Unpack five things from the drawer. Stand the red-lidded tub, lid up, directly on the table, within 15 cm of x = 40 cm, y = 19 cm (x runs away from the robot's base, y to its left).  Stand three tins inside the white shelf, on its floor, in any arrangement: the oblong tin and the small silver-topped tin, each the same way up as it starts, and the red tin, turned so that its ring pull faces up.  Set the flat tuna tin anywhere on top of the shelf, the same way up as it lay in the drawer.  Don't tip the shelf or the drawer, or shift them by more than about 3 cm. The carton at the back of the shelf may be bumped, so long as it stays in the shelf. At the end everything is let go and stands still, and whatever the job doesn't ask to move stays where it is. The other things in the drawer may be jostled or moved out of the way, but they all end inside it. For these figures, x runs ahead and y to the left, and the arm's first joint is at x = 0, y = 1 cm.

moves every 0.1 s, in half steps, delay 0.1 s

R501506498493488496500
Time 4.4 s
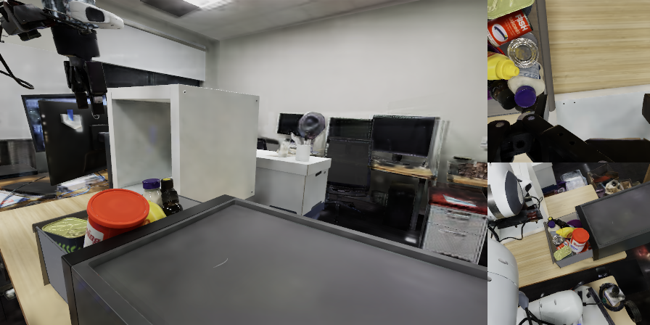C512 R414507386500599515423490563088e339436281

R503512495488474489500
R513532477473454487500
R523548462461438483500
R539570435446430488500
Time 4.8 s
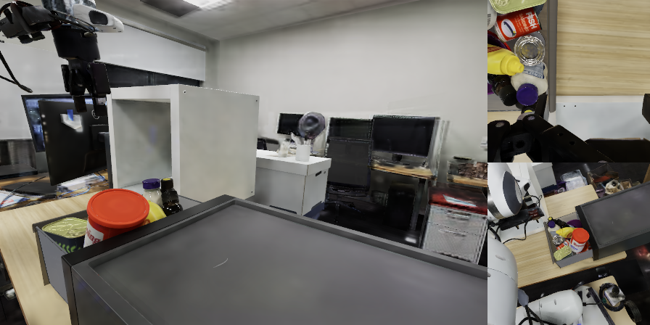C512 R415510383504600507413500550088e341435283

R554586416436428491500
R564594401430428494500
R569596397428428496500
R572594396428428496500
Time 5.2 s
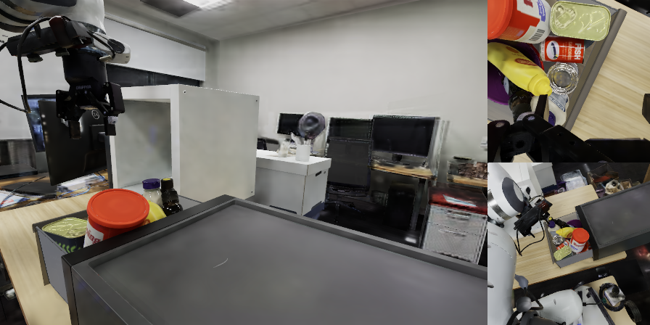C512 R423524370513597477402516513088e346432290

R571588398428428496500
R563574410430426497500
R557562425432426498500
R549544448435424500500
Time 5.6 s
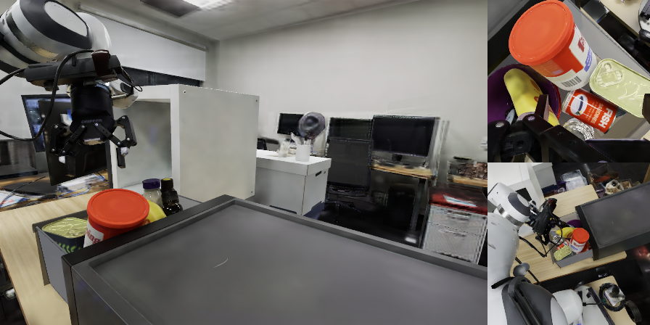C512 R433537355528583451405515472088e351430298

R542532466438422499500
R534520482446428502500
R526514491453434502500
R518506498464448503500
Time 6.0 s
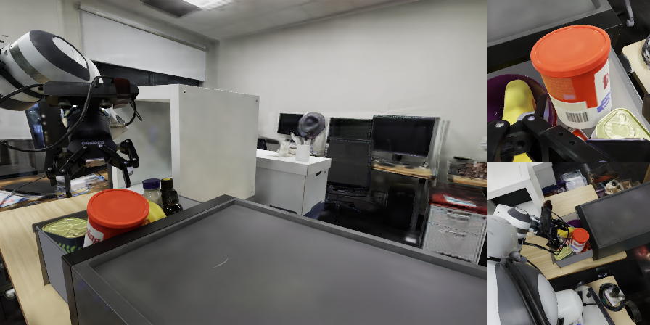C512 R438541349547566441422501438088e354429304

R513502502473460501500
R508500506484474502500
R507498507493484500500
R504498508497490501500
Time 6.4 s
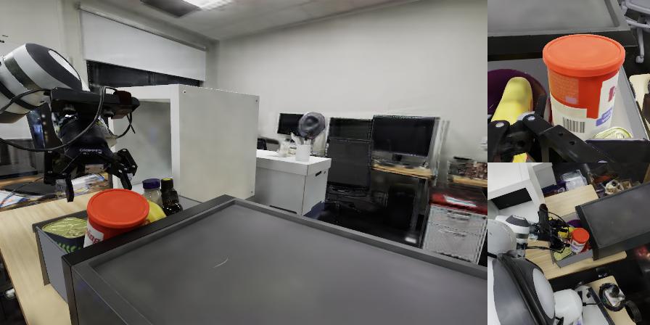C512 R439542349555560442431493428088e354429305

R504498508500492500500
R504498508500494500500
R504498508
R503498507
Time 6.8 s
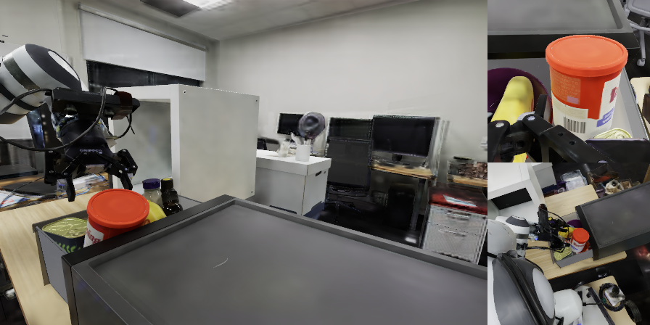C512 R439542349556560442433492427088e354429305

R501498503
hold
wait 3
R511510488
R523522477
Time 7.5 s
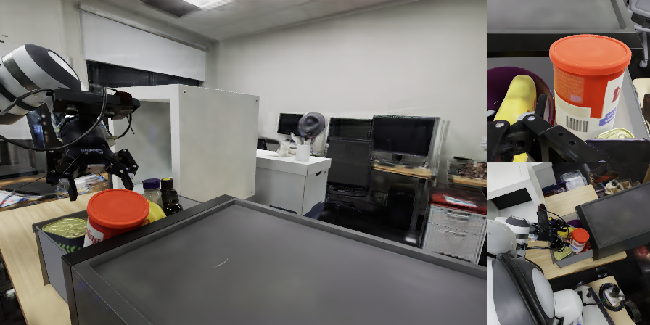C512 R440542350557559443434492425088e354429305

R532534466
R538542458
R537542460
R533542465
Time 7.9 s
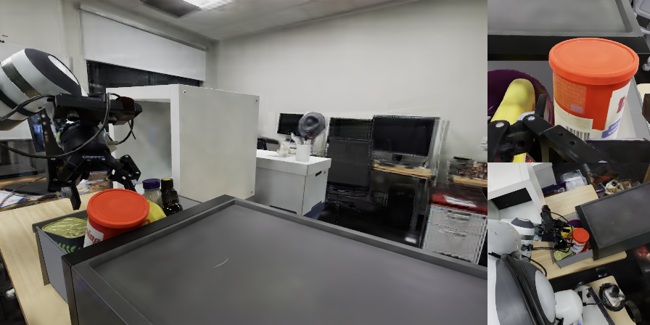C512 R444545345558559444436491424088e355429305

R533540469
R532538471
R531536472501506498500
R529534474501506498500
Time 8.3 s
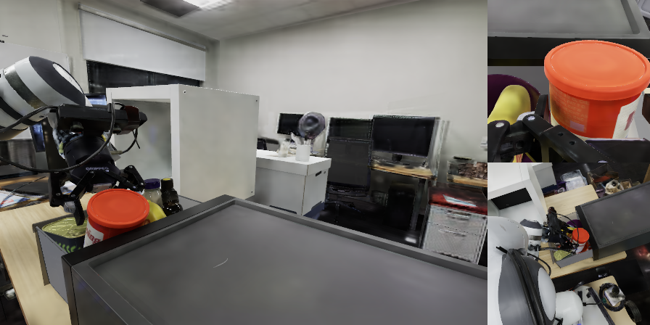C512 R447550341558559444436491424088e357429307

R522526481501506498500
R516520487503506499500
R510514492503506499500
R509510494503506499500
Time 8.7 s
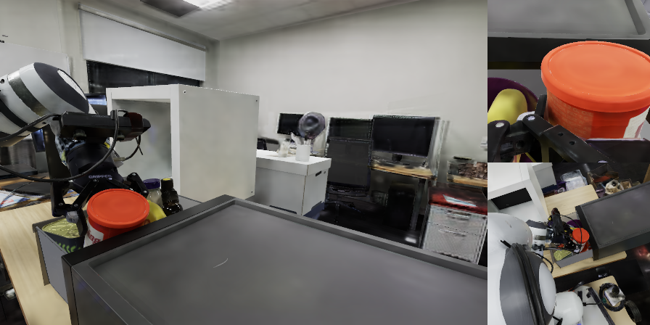C512 R449552340558559444436491424088e358429309

R509508494503506499500
R509508494501506498500
R509508494501506498460
R508506498501504498460
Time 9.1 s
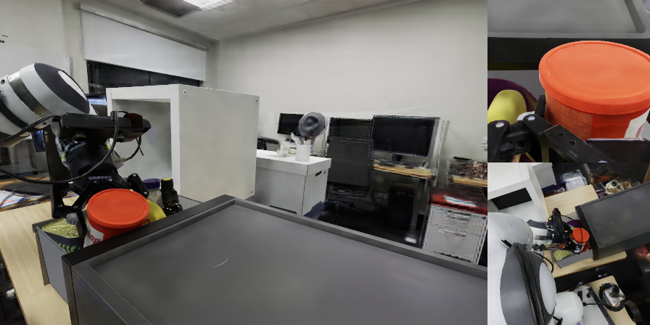C512 R449552339557560444435492425086e359429309

R506504499500502500460
R505504496500502500460
R505504496500502500460
R505504496500502500460
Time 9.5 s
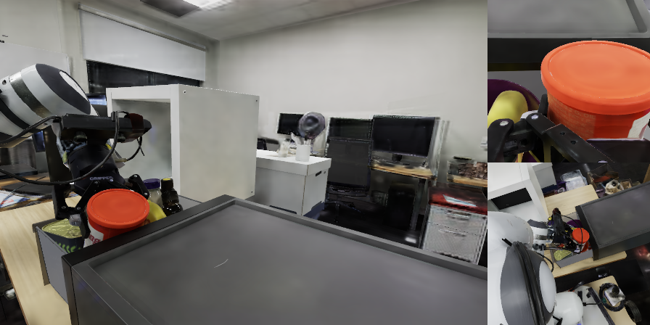C512 R450553339557560444435492425084e359429309

R505504496
R505504496
R505504496
R505504496
R505482496
R505458496
R505430496
R504400498
R503390495
R500394493
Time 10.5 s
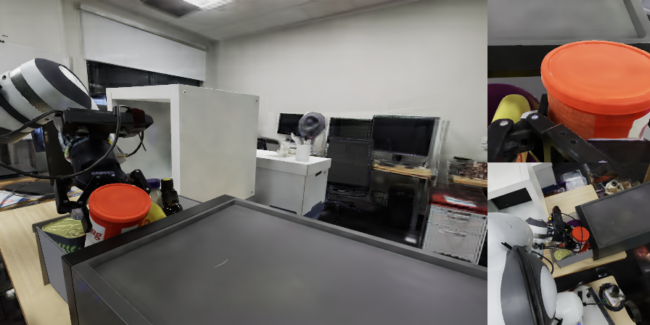C512 R451547340557560444434493425084e357429306

R492420490
R489444491
R487462491
R487470491
